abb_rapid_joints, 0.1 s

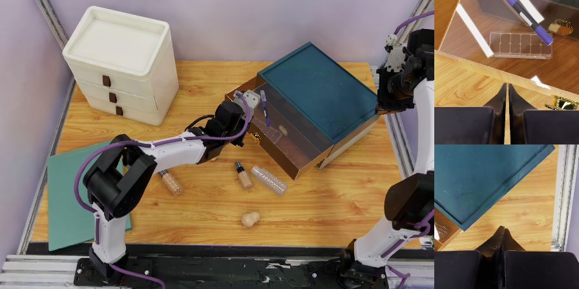R joints -11 97 108 -73 -4 -6, 363 -370 267, 48 -3 -88, -6 -100 0, 0. L joints -42 111 70 9 -7 -4, 403 -37 107, 70 -48 -52, -57 -82 0, 0. Camera -155 30 960, 51 1 -86, 2 -100 0
T_ROB_R: MoveAbsJ [-11.1,97.2,108.2,-72.7,-3.9,-6.5], vmax, fine, tool0;
T_ROB_R: g_MoveTo 0.0;
T_ROB_L: MoveAbsJ [-42.0,111.2,70.5,8.9,-7.0,-3.7], vmax, fine, tool0;
T_ROB_L: g_MoveTo 0.0;

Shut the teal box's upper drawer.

T_ROB_L: MoveAbsJ [-43.3,119.9,84.6,5.2,-5.9,-3.2], vmax, fine, tool0;
